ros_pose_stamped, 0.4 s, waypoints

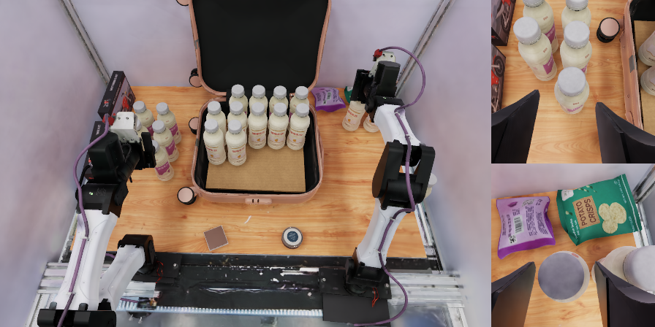R 591 -344 187, 89 -5 -46, -6 -100 0, 58. L 264 322 247, 92 5 -39, 6 -100 -1, 57. Camera -189 -25 961, 51 6 -86, 10 -100 -2
right_pose: {position: {x: 0.5910, y: -0.3439, z: 0.1867}, orientation: {x: 0.854, y: -0.025, z: 0.519, w: 0.017}}
right_gripper: {position: 0.0580}
left_pose: {position: {x: 0.2640, y: 0.3224, z: 0.2470}, orientation: {x: -0.833, y: -0.021, z: -0.553, w: 0.018}}
left_gripper: {position: 0.0566}

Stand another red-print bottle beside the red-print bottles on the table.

right_pose: {position: {x: 0.5718, y: -0.3415, z: 0.2105}, orientation: {x: 0.856, y: -0.024, z: 0.516, w: 0.016}}
right_gripper: {position: 0.0582}
left_pose: {position: {x: 0.2640, y: 0.3224, z: 0.2468}, orientation: {x: -0.833, y: -0.022, z: -0.552, w: 0.018}}
left_gripper: {position: 0.0565}
